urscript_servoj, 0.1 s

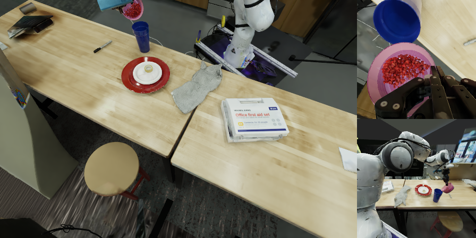R joints -20 22 -15 -82 -19 99 85, 503 -431 222, -29 -32 -90, 88 -45 -13, 4. Camera 875 428 724, -32 -36 -88, -75 66 1
servoj([-0.3417, 0.3839, -0.2659, -1.4279, -0.3279, 1.7354, 1.4858])
rq_move(242)

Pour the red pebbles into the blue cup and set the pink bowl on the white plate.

servoj([-0.2700, 0.2999, -0.2703, -1.6090, -0.4894, 1.8311, 1.6349])
rq_move(254)
